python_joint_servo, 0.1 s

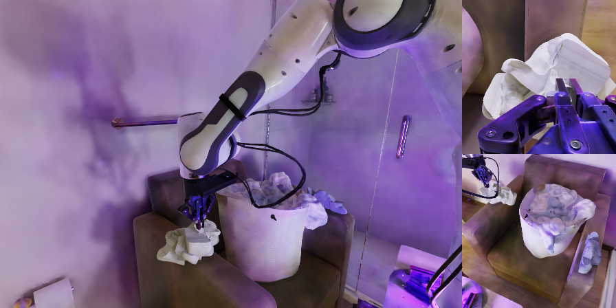R joints 17 30 -5 -111 -1 141 15, 613 118 61, 0 -7 -100, 1 100 -7, 10. Camera 116 532 439, 65 -73 -23, -75 -66 1
arm.servo_j([0.300, 0.520, -0.095, -1.931, -0.019, 2.453, 0.264])
arm.gripper.move(0.010)

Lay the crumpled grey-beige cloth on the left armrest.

arm.servo_j([0.307, 0.518, -0.092, -1.997, -0.023, 2.519, 0.276])
arm.gripper.move(0.000)
